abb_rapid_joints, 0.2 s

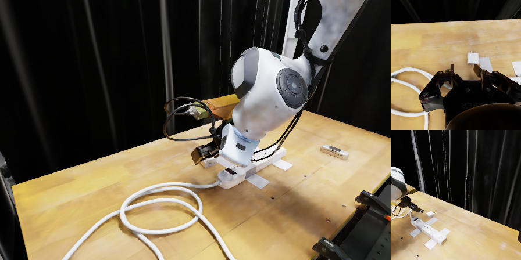R joints 11 25 2 -129 -140 162 -26, 556 135 62, 65 -4 -76, -6 -100 -1, 63. Camera 113 533 432, 70 -57 -43, -62 -79 3
MoveAbsJ [11.1,25.2,2.1,-129.0,-140.3,162.1,-26.1], vmax, fine, tool0;
g_MoveTo 62.6;

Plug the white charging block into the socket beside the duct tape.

MoveAbsJ [9.5,26.3,1.4,-128.5,-140.1,158.0,-23.9], vmax, fine, tool0;
g_MoveTo 63.2;
